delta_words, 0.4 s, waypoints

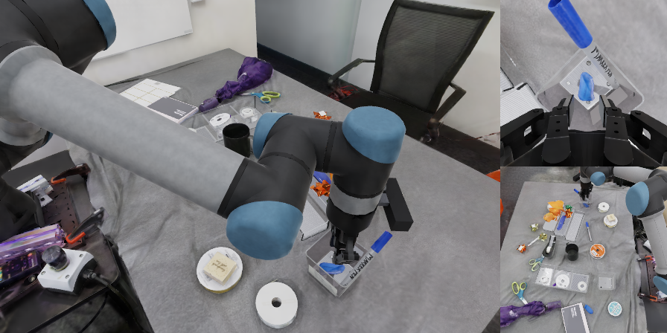R 143 511 306, -1 100 0, -8 0 -100, 31. Camera 604, -4 68 74, 100 6 0

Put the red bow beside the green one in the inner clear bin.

R right 1 up 42 tipright 1 open 28
